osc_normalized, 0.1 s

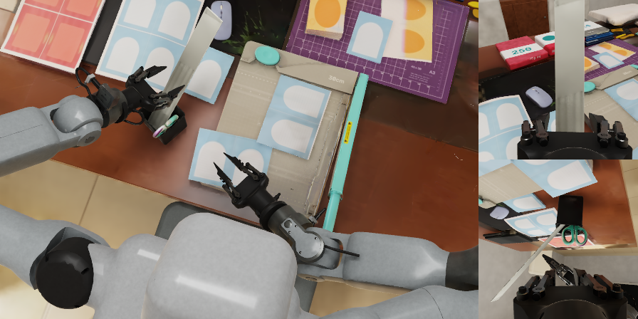R 307 72 266, 49 79 -37, -87 48 -11, 30. L 471 250 211, 73 -40 -56, -48 -88 0, 64. Camera 35 -58 1589, 21 7 -97, 31 -95 0

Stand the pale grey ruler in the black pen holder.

[0.000, 0.000, 0.000, 0.000, 0.000, 0.000, 0.33, -0.086, 0.040, 0.046, -0.004, 0.005, 0.005, -0.47]
